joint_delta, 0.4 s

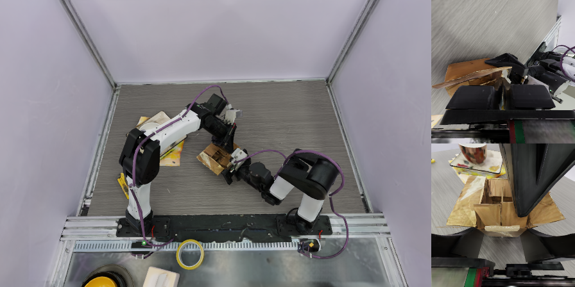R joints 51 101 14 74 6 -5, 246 -26 44, 68 70 -22, 73 -68 11, 81. L joints -39 113 92 -46 34 -12, 266 -40 123, -10 -64 -76, -53 -62 59, 0. Camera -178 -1 944, 50 3 -86, -1 -100 -3

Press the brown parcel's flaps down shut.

R500500500500500500459 L481508448560407524500
